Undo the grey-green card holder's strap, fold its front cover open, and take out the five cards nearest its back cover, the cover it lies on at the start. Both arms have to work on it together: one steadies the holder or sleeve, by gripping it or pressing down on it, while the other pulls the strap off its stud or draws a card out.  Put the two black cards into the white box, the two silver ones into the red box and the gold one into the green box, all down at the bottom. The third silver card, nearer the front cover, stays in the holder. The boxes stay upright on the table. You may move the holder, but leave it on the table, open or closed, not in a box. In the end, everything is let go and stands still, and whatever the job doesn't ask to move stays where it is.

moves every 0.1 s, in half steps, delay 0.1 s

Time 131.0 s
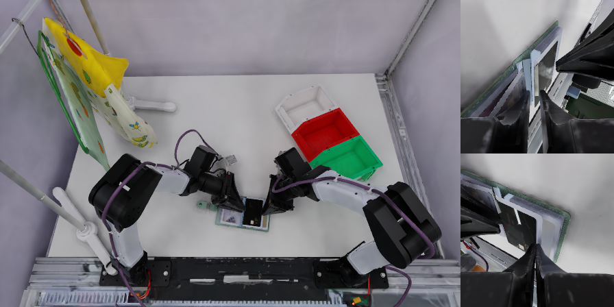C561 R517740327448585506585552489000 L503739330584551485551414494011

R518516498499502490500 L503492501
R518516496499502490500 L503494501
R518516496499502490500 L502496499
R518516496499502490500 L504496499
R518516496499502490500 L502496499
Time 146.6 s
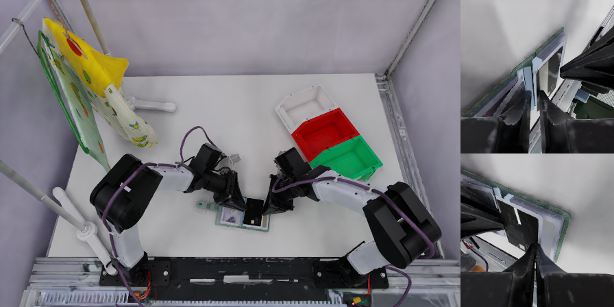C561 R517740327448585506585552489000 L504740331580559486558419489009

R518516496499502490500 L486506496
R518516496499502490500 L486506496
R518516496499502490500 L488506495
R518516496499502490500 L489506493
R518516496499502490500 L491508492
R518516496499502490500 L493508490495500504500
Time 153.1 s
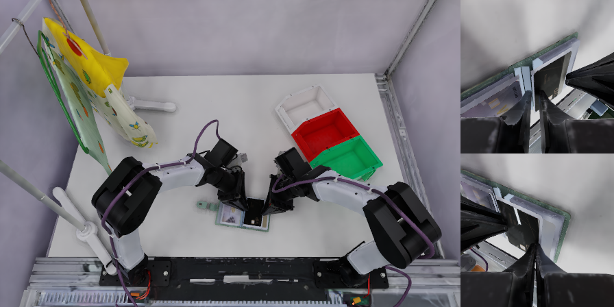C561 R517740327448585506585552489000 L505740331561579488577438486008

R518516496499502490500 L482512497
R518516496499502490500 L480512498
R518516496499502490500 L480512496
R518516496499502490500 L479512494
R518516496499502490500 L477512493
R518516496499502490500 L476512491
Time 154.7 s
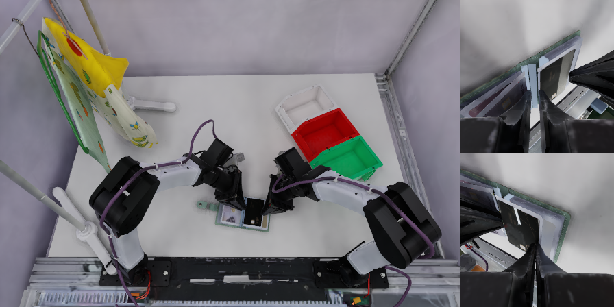C561 R517740327448585506585552489000 L503740332563577488576436486009

R518516496499502490500 L489510497499498509500
R518516496499502490500 L491508497498498507500
R518516496499502490500 L491508499500498506500
R518516496499502490500 L491508499500498506500
R518516496499502490500 L491508499500498506500
R518516496499502490500 L491508499
R518516496499502490500 L493508498
R518516496499502490500 L493508498
R518516496499502490500 L494508500
R518516496499502490500 L494508500
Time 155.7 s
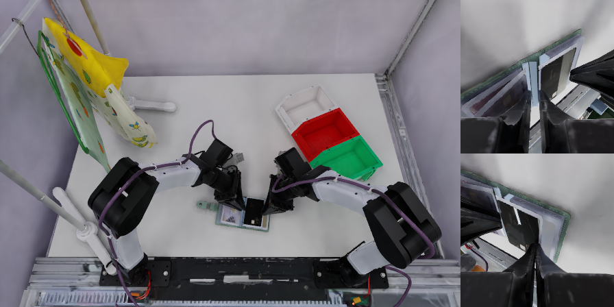C561 R517740327448585506585552489000 L502740331562577489576437487009

R518516496499502490500 L496508499
R518516496499502490500 L496508499
R518516496499502490500 L496508499
R518516496499502490500 L496508499
R518516496499502490500 L499500498497500499500
R518516496499502490500 L502490499498500494500
R518516496499502490500 L506490498498500492500
R518516496499502490500 L511492496496500489500
R518516496499502490500 L516492497496502487500
R518516496499502490500 L520494498497502484500
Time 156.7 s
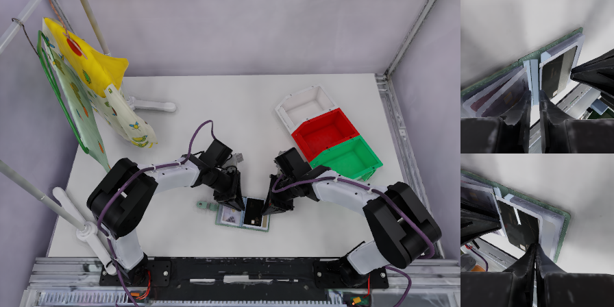C561 R517740327448585506585552489000 L502740331562578489577437487009

R518516496499502490500 L523496499497502484500
R518516496499502490500 L520500498495502485500
R518516496499502490500 L520500498496502487500
R518516496499502490500 L520500498496502487500
R518516496499502490500 L518500498496504489500
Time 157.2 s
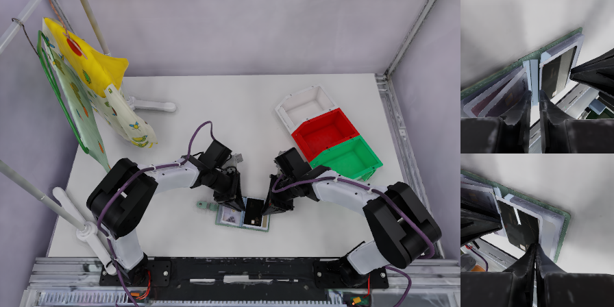C561 R517740327448585506585552489000 L502740331563577489576436488009

R518516496499502490500 L518498498498504488500
R518516496499502490500 L518498498498504488500
R518516496499502490500 L518498498498504488500
R518516496499502490500 L516498499496504489500
R518516496499502490500 L515498501497502490500
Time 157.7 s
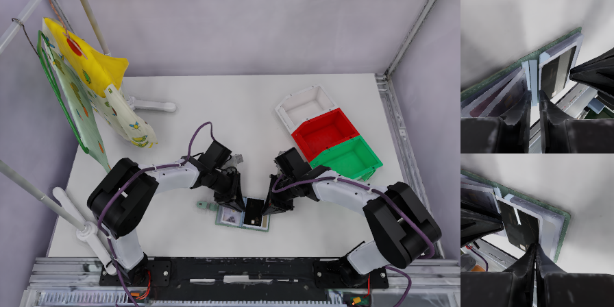C561 R517740327448585506585552489000 L503741330564576488575435488009

R518516496499502490500 L513496502500502494500
R518516496499502490500 L513496502503502495500
R518516496499502490500 L512496505
R518516496499502490500 L510496505
R518516496499502490500 L510496505
R518516496499502490500 L510496505
R518516496499502490500 L510496505
R518516496499502490500 L510496505
R518516496499502490500 L510496505
R518516496499502490500 L510496505
R518516496499502490500 L508490506
R518516496499502490500 L504486507
R518516496499502490500 L502480508
R518516496499502490500 L498476507
R518516496499502490500 L498476507
R518516496499502490500 L499476504
R518516496499502490500 L506480504
R518516496499502490500 L511482503
R518516496499502490500 L512482505
R518516496499502490500 L510488505
R518516496499502490500 L511494507
R518516496499502490500 L511492507
R518516496499502490500 L511492507
R518516496499502490500 L511492507
R518516496499502490500 L510492505
R518516496499502490500 L510492505
R518516496499502490500 L510492505
R518516496499502490500 L510492505
R518516496499502490500 L510492505
R518516496499502490500 L510492505
R518516496499502490500 L510492505
R518516496499502490500 L510492505
R518516496499502490500 L510492505
R518516496499502490500 L510492505
R518516496499502490500 L510492505
R518516496499502490500 L510492505
R518516496499502490500 L504492507
R518516496499502490500 L498490507
R518516496499502490500 L492490509
R518516496499502490500 L486490509
R518516496499502490500 L488480508
R518516496499502490500 L492468507
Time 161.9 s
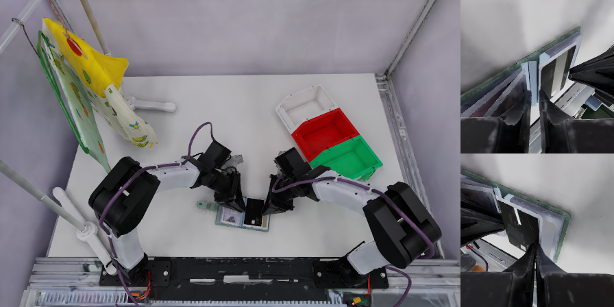C561 R517740327448585506585552489000 L503741330566574487573433489009

R518516496499502490500 L491468505
R518516496499502490500 L492470507
R518516496499502490500 L492470507
R518516496499502490500 L492470507
R518516496499502490500 L496472506
R518516496499502490500 L502474506
R518516496499502490500 L508478504
R518516496499502490500 L514480504
R518516496499502490500 L513486506
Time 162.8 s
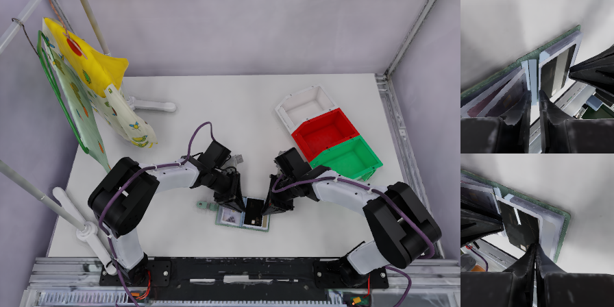C561 R517740327448585506585552489000 L503741330565575487574433489009

R518516496499502490500 L511492507
R518516496499502490500 L509490510
R518516496499502490500 L509490510
R518516496499502490500 L509490510
R518516496499502490500 L509490510
R518516496499502490500 L509490510
R518516496499502490500 L509490510
R518516496499502490500 L509490510
R518516496499502490500 L509490510
R518516496499502490500 L509490508
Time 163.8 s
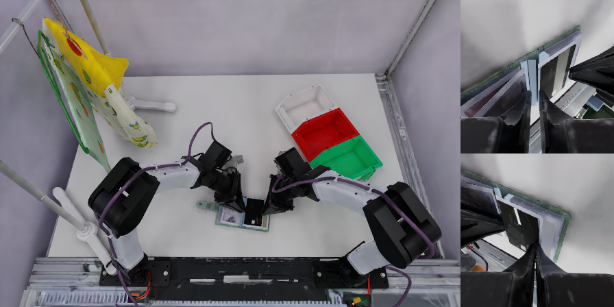C561 R517740327448585506585552489000 L503741330565575487574434488009

R518516496499502490500 L507492508
R518516496499502490500 L506494504
R518516496499502490500
R518516496499502490500 L501498496
R518516496499502490500 L499500496
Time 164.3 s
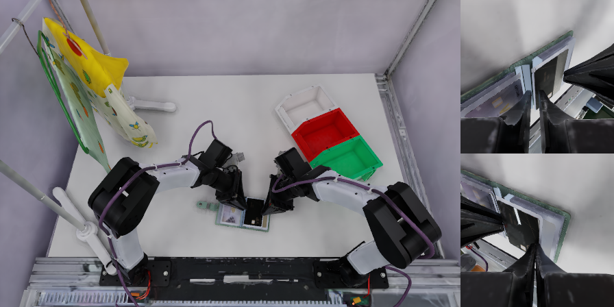C561 R517740327448585506585552489000 L504740332566574489573433487009

R518516496499502490500 L499500496
R518516496499502490500 L499500496
R518516496499502490500 L498500494
R518516496499502490500 L498500494
R518516496499502490500 L499500496
R518516496499502490500 L499500496
R518516496499502490500 L499500496
R518516496499502490500 L501502496
R518516496499502490500 L501506496
R518516496499502490500 L501506496
R518516496499502490500 L499506498
R518516496499502490500 L499504498500500500495
R518516496499502490500 L500502500499500498495
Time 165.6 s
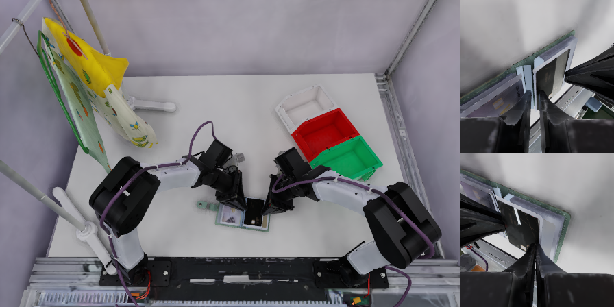C561 R517740327448585506585552489000 L504740331566574488573433488008

R518516496499502490500 L500502500500500500495
R518516496499502490500 L497504499
R518516496499502490500 L499504498
R518516496499502490500 L498504501
R518516496499502490500 L500504500
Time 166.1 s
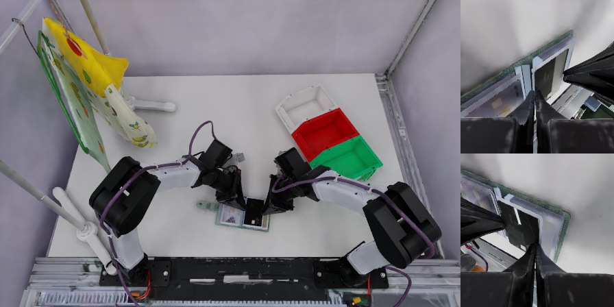C561 R517740327448585506585552489000 L504740331567573487572432488000

R518516496499502490500 L500504500
R518516496499502490500 L500504500
R518516496499502490500 L500504500
R518516496499502490500 L500504500
R518516496499502490500 L500504500
R518516496499502490500 L500504500
R518516496499502490500 L500504500
R518516496499502490500 L500504500
R518516496499502490500 L500504500
R518516496499502490500 L500504500
R518516496499502490500 L500504500
R518516496499502490500 L500504500
R518516496499502490500 L500504500500500500509
R518516496499502490500 L500504500500500500509
R518516496499502490500 L500504500500500500509
R518516496499502490500 L496508499
R518516496499502490500 L496502501
R518516496499502490500
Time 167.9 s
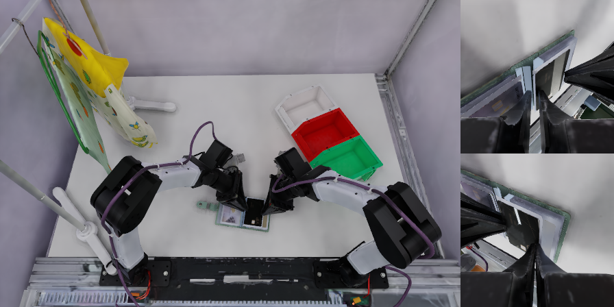C561 R517740327448585506585552489000 L505740331567573487572432489008

R518516496499502490500
R518516496499502490500
R518516496499502490500
R518516496499502490500
R518516496499502490500 L500502500
R518516496499502490500 L502502499
R518516496499502490500 L504504499
R518516496499502490500 L506506500
R518516496499502490500 L506506500
R518516496499502490500 L506506500
R518516496499502490500 L504506501
R518516496499502490500 L504506501
R518516496499502490500 L504506499
R518516496499502490500 L504506499
R518516496499502490500 L502506499
R518516496499502490500 L502506499
R518516496499502490500 L502506499
R518516496499502490500 L502506499
R518516496499502490500 L502506499
R518516496499502490500 L502506499
R518516496499502490500 L502506499
R518516496499502490500 L502506499
R518516496499502490500 L502506499
R518516496499502490500 L502504499503500501495
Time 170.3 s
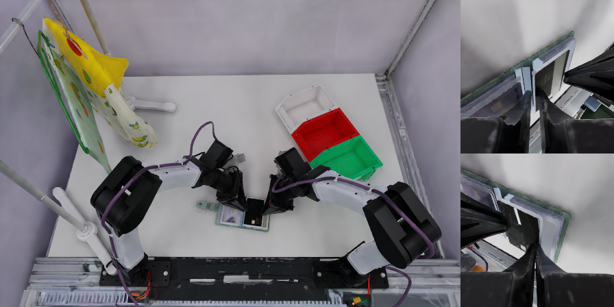C561 R517740327448585506585552489000 L505740331567573487572432489009

R518516496499502490500 L502506499503500501495
R518516496499502490500 L502506499503500501495
R518516496499502490500 L502506499503500501495
R518516496499502490500 L502506499
R518516496499502490500 L502506499
R518516496499502490500 L502506499503500501508
R518516496499502490500 L502506499
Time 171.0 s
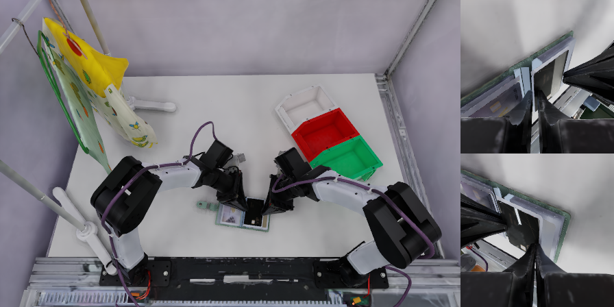C561 R517740327448585506585552489000 L505740331567573487572432489005

R518516496499502490500 L502506499
R518516496499502490500 L502506499
R518516496499502490500 L500506500
R518516496499502490500 L497504499
R518516496499502490500 L496504499
R518516496499502490500 L494504500
R518516496499502490500 L492504501
R518516496499502490500 L490502501
R518516496499502490500 L487502500
R518516496499502490500 L485502500
R518516496499502490500 L485502500
R518516496499502490500 L485502500
R518516496499502490500 L485502500
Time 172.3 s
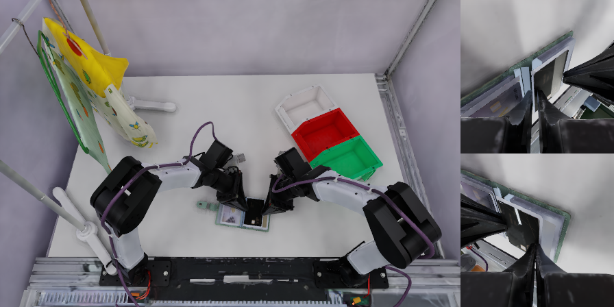C561 R517740327448585506585552489000 L505740331567573487572431489005

R518516496499502490500 L485502500
R518516496499502490500 L485502500
R518516496499502490500 L485502500
R518516496499502490500 L485504500
R518516496499502490500 L485504500
R518516496499502490500 L485504500
R518516496499502490500 L485502500
R518516496499502490500 L485502500
R518516496499502490500 L485502500
R518516496499502490500 L485502500
R518516496499502490500 L485502500
R518516496499502490500 L487502500
R518516496499502490500 L485504500501500502509
R518516496499502490500 L485506500
R518516496499502490500 L484506501
R518516496499502490500 L483508499
R518516496499502490500 L483508499
R518516496499502490500 L483510499
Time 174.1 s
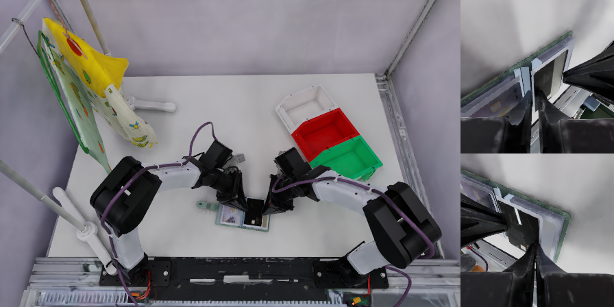C561 R517740327448585506585552489000 L505740331568572487571431489006

R518516496499502490500 L483508499
R518516496499502490500 L483508499
R518516496499502490500 L483508499
R518516496499502490500 L483508499
R518516496499502490500 L483508499
R518516496499502490500 L483508499
R518516496499502490500 L483508499
R518516496499502490500 L483508499
R518516496499502490500 L483508499
R518516496499502490500 L483508499
R518516496499502490500 L483508499
R518516496499502490500 L483508499
R518516496499502490500 L483508499
R518516496499502490500 L483508499
R518516496499502490500 L483508499
R518516496499502490500 L483508499
R518516496499502490500 L483508499
R518516496499502490500 L481508500
R518516496499502490500 L481508500
R518516496499502490500 L479508500
R518516496499502490500 L479508499
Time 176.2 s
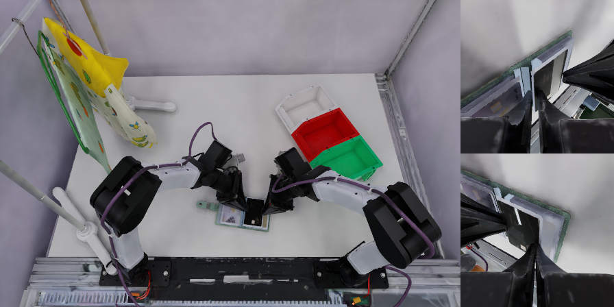C561 R517740327448585506585552489000 L505740331569572487571430489006

R518516496499502490500 L477508499
R518516496499502490500 L475508500500502506500
R518516496499502490500 L475508500500500506500
R518516496499502490500 L473508500501500508500
R518516496499502490500 L473508500499500509500
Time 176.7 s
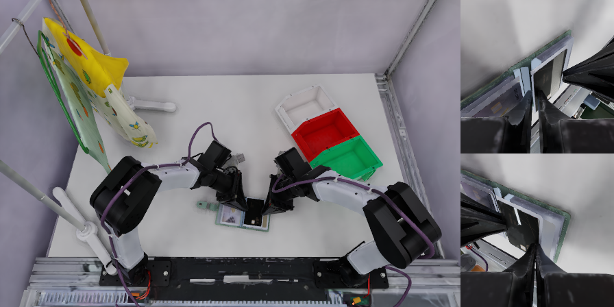C561 R517740327448585506585552489000 L505740331570571487570429488006

R518516496499502490500 L473508500499500509500
R518516496499502490500 L473508500499500509500
R518516496499502490500 L475508500499498509500
R518516496499502490500 L475508500497498509500
R518516496499502490500 L478508497497498509500
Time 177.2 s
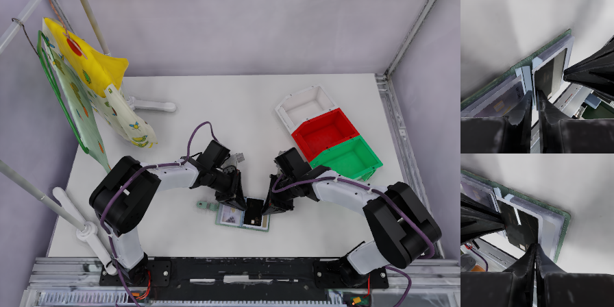C561 R517740327448585506585552489000 L504740331570571487569429487006

R518516496499502490500 L484508495497498509500
R518516496499502490500 L492506494497500505496
R518516496499502490500 L496504495
R518516496499502490500 L498502494
R518516496499502490500 L499500496
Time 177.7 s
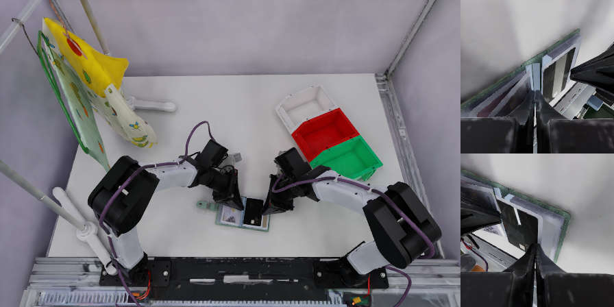C561 R517740327448585506585552489000 L502741332568573488571431487000

R518516496499502490500 L499500496
R518516496499502490500 L499502496498500501509
R518516496499502490500 L501502496
R518516496499502490500 L501502496
R518516496499502490500 L501502496
R518516496499502490500 L499502496
R518516496499502490500 L501500496
R518516496499502490500 L499502496
R518516496499502490500 L499492496498500501514
R518516496499502490500 L497482497498500501509
R518516496499502490500 L501476497498500501507
R518516496499502490500 L504476499
R518516496499502490500 L509478503
R518516496499502490500 L512478505
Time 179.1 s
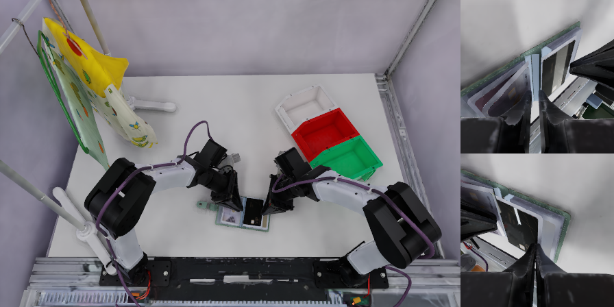C561 R517740327448585506585552489000 L501739330566574487573432488008

R518516496499502490500 L516480510
R518516496499502490500 L518480511503500495500
R518516496499502490500 L525484511504500494500
R518516496499502490500 L529486512504500494500
R518516496499502490500 L531490511504500494500
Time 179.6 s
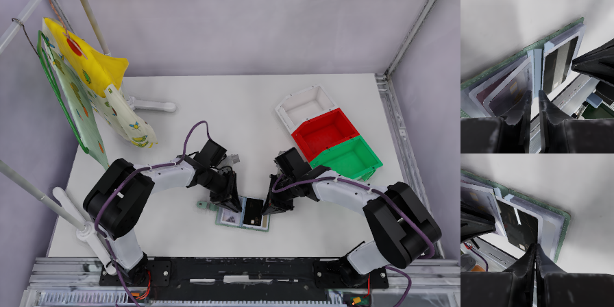C561 R517740327448585506585552489000 L500739330565575486574434489008

R518516496499502490500 L533494512504500494500
R518516496499502490500 L535498512504500492500
R518516496499502490500 L535502512504500492500
R518516496499502490500 L533506512503500491500
R518516496499502490500 L534510514503498491500
